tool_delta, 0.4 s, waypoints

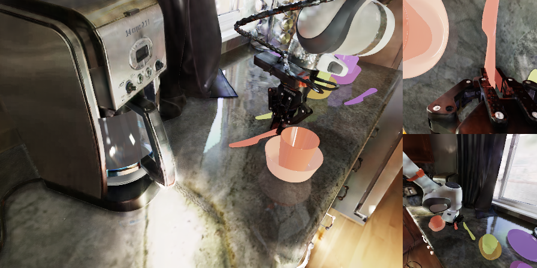R 205 406 568, -19 98 -10, -46 0 89, 19. Camera 424, 1 60 80, 100 -1 0

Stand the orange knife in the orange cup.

R517514466503493487481
